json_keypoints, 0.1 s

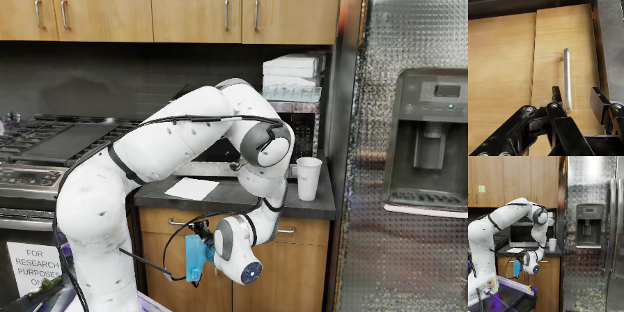R 453 178 -85, 35 92 -15, 15 10 98, 36. Camera -383 -598 608, 76 55 -35, 59 -81 0
{"arm": {"points": [410.8, 67.4, -67.3, 448.3, 175.5, -112.9, 457.0, 181.2, -57.6]}}

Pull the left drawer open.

{"arm": {"points": [422.1, 107.1, -83.4, 461.9, 218.1, -118.9, 466.3, 220.4, -63.5]}}
